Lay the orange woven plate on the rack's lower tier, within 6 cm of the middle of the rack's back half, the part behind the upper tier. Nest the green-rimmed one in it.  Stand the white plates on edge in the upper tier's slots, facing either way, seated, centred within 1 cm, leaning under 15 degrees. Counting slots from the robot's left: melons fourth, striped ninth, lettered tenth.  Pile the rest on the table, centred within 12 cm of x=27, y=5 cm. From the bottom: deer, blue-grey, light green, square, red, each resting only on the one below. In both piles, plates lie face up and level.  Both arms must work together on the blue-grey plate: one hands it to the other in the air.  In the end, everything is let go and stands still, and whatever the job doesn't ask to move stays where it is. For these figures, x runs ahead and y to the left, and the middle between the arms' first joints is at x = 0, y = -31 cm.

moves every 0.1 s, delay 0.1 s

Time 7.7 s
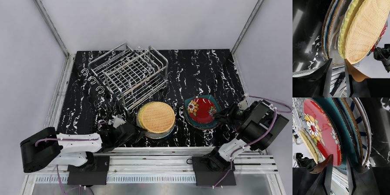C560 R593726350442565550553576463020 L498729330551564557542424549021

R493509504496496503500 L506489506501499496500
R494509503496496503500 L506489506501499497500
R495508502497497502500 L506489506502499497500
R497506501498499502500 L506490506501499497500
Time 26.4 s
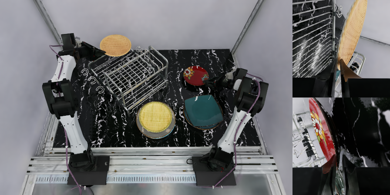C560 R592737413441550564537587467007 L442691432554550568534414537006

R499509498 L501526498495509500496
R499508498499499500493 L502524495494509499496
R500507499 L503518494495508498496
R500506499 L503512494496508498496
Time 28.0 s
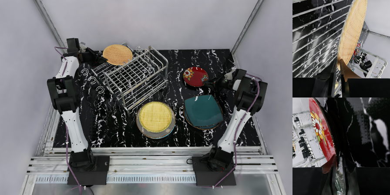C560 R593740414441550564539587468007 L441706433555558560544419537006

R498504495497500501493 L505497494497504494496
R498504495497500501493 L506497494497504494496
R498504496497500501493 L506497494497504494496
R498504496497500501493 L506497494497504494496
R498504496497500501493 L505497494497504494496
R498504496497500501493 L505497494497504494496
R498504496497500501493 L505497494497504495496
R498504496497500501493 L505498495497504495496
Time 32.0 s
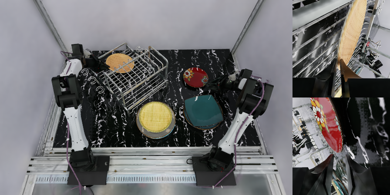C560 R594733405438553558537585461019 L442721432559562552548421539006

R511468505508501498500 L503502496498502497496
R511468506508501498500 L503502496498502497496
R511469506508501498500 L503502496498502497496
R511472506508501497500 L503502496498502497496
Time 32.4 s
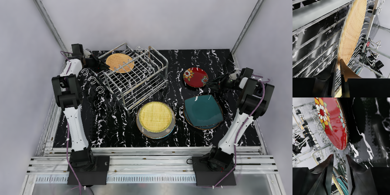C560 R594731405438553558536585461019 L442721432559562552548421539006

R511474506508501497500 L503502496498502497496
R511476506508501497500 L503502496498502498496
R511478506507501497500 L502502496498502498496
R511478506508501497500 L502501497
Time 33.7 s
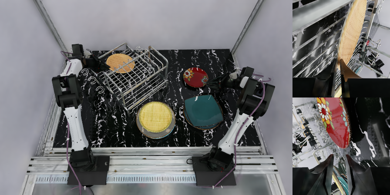C560 R594729405438553557537585461019 L443722432561561551548421539006

R511478507508502498500 L501501496
R511479506508502498500 L501501497
R511479506508502498500 L501501497
R511479506508502498500 L502501497
R511479506508502498500 L502501497
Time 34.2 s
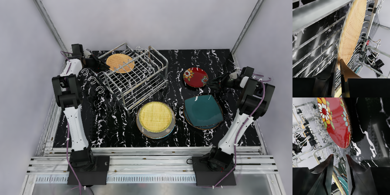C560 R594729405438553558537585461019 L442721432561561551548421539006

R511479506508502498500 L502501497
R510481506507501498500 L502501497
R506487505505501498500 L502501497
R502495504 L502501497
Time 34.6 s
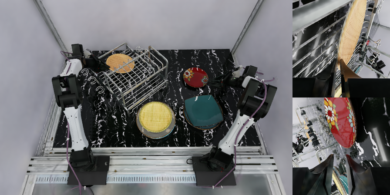C560 R597725406439551561537586465019 L442721432561561550548421539006

R500500503 L502501497
R500500503 L502501497
R500500503 L501501497
R503498488500498496500 L501503498499500499540
R505496474499496492500 L501504498499500500540
R508494460497494488500 L500505500499499501540
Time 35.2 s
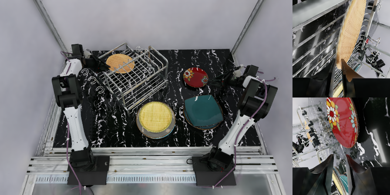C560 R598723405440551562540586468019 L444721431564560548546420539042

R508496449495493486500 L496508503500498503540
R507504447492493485500 L494509504501497504540
R505511443490492485500 L493511505501496504529
R504515441488492486500 L494512505501496505506
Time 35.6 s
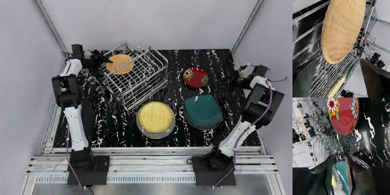C560 R602716395444556561551581472019 L444720430566559547545419539083

R504515439488491485500 L493513505501496505500
R502514452489493489500 L493512506501496505500
R503513452490493489500 L493511507501496505500
R503513450490492489500 L493512507501496505500
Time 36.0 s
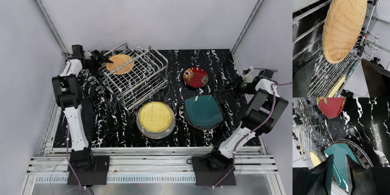C560 R604714382449566556564572473019 L444721430566559547544419539086

R505513442489492487500 L493512507502496506500
R503512453490493490500 L493512507501496506500
R504511453490492491500 L490509505501496506500
R505513451489490492500 L486507503501496506500
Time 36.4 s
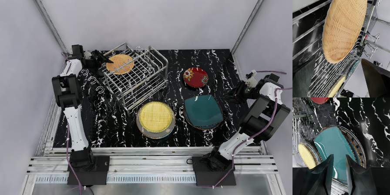C560 R607713371454572552573564475019 L444721430566559547544419539086

R505515450488490494500 L485505501501496505500
R504516450488489496500 L483495498501496505500
R501516454488487498500 L480484496501495505500
R497516464489489500500 L481485497501495506500
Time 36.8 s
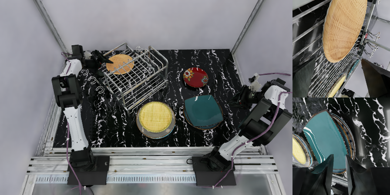C560 R611714362456576548578558478019 L444721429567559546545419538086

R492516472489490503500 L481477499501494506500
R489517480490492504500 L484472502502495506500
R488517484490493505500 L487467504504495506500
R489518486489494506500 L488464507506496507500
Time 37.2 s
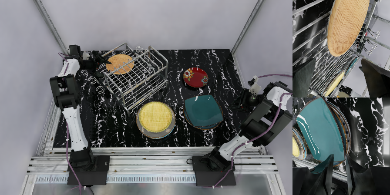C560 R611714357455578543581557483019 L442719426567560544544421542086

R487521487488494507500 L488469507506496507500
R486522488488494507500 L488475508506496507500
R486521490488494506500 L488481507506495507500
R486518490489494506500 L488484507505495506500
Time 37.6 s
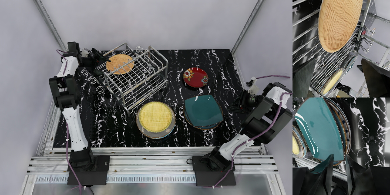C560 R610717357451578540579558483019 L442715426567560544544421542086

R485518490489494506500 L488484507506495506500
R486518490489494506500 L488484507506495506500
R486518490489494505500 L488485507506495506500
R487516490490495505500 L488485507506495506500
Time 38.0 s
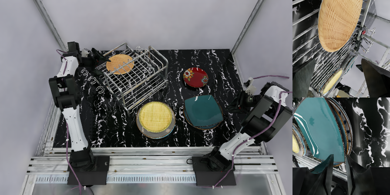C560 R608719357449578537579560484019 L442714426567560544544421542086

R489514489490496504500 L488485507505495506500
R491513489491496504500 L488486507505495506500
R491513489491497504500 L488486507505495506500
R491513489491497504500 L488486508506495506500
R491513489491497504500 L488486508506495506500
R491513489491497504500 L488486508506495506500
R491513489490497504500 L488486508506495506500
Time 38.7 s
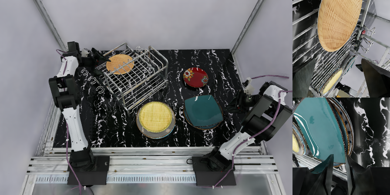C560 R607719357448578536579560485019 L442714426567560544544421542086

R492512489491497504500 L488486508506495506500
R494508491493498503500 L488487507505495506500
R496504493496498501500 L490492507504496506500
R497503494496499501500 L493500505501496505500
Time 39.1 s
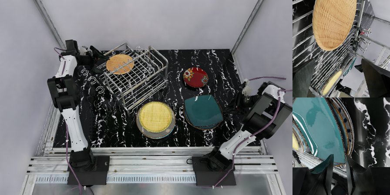C560 R606721356446578531577561483019 L441709427565559547545420539086

R497503494497499501500 L495508504499497503500
R497503494497499501500 L496509503499497503500
R496503494497499501500 L497509503499498503500
R496503494497499501500 L497509503499498502500
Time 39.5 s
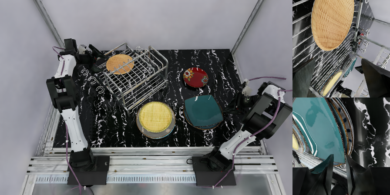C560 R606721356446578531578561483019 L440708428564559549546420538086

R496503494497499501500 L497509503498498502500
R496503494497499501500 L497509503498498502500
R496503494497499501500 L497509503498498502500
R497502495497499501500 L497509503498498502500
R497502496497499501500 L497509503498498502500
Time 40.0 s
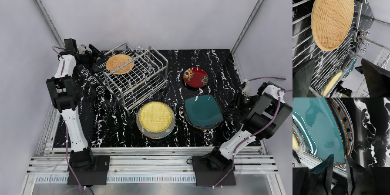C560 R606722355445578530578561483019 L440708428564560549546420538086

R498501497 L497508502498498502500
R499501498 L498507502
L499506502
L500506501
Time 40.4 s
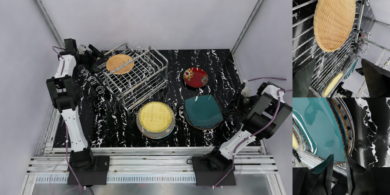C560 R606722355445579529578561482019 L439709428562561550547421539086

L500505501
L500505501
L500505501
L500505501
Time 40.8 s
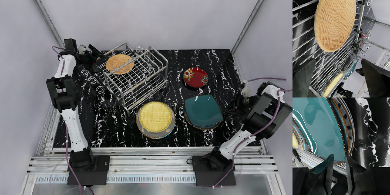C560 R605722354445578528577561482019 L439709428562561550547421539086

L500505501
L501505501
L500505501
R500502502 L504492494499499499460
R500504504499499501500 L508479487500498498460
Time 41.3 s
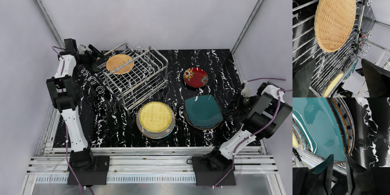C560 R605722354445578528577561482019 L439709428562561550547421539082

R500504504 L508478487500498498460
R501505505 L511466482501498498472
R503502506500499500500 L513458482503498498476
R504501507 L515458477501498497487
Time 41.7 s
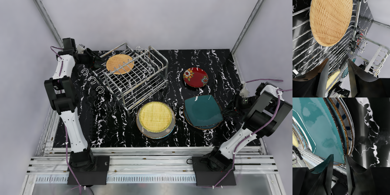C560 R604724354442578525576562481019 L440702424561560551545420539022

R504500507 L517459473500497497500
R503499506 L520460472500498497500
R503497506 L522464469499498497500
R504497506 L518475476498499497500
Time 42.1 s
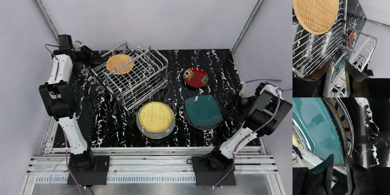C560 R604725354442578524575563481019 L443688417561557555543418537021

R504497506 L519478475497498497500
R504497506 L520481472497498497500
R504497506 L523480467496497496500
R504497506 L520482473497498497500
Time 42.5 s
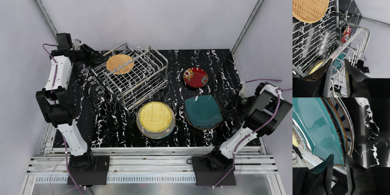C560 R604725355442578524576563481019 L447681411561556557541417538021

R504498505 L521480473499498497500
R503499503 L522484471498498497500
R502500502 L525489465497498497500
L521490473498498497500
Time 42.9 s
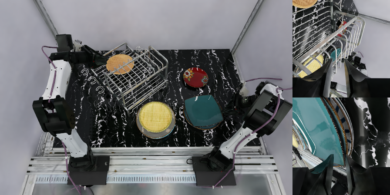C560 R605724356442578525576562482019 L453673401561554557537416539021

L522490473499498498500
L522494472499498498500
L526498466498498497500
L522499474499498497500
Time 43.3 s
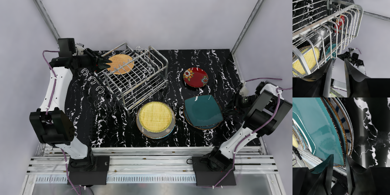C560 R605724356442578525576562482019 L460669391562554558536416540021

L521499474500497497500
L521502475501497498500
L525508468500497498500
L521506475
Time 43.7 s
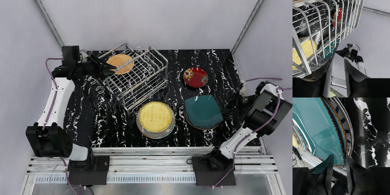C560 R605724356443578525576562482019 L466668380562552558534415540021

L519506476501497498500
L518510477501496498500
L521518471499496497500
L518514477499497498500
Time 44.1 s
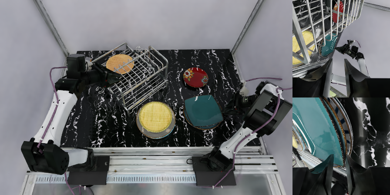C560 R605724356443578525577562482019 L473670370563551559532414540021

L516513479501497497500
L515516480501496498500
L518524473500496498500
L516519478500497498500
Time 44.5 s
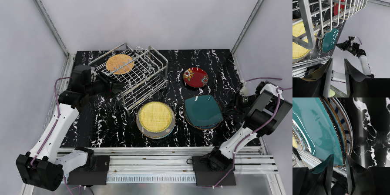C560 R605724356443578525577562482019 L477673362563550560531413540021

L513518482501496497500
L512522483501495497500
L515531477500495497500
L514525482500496498500
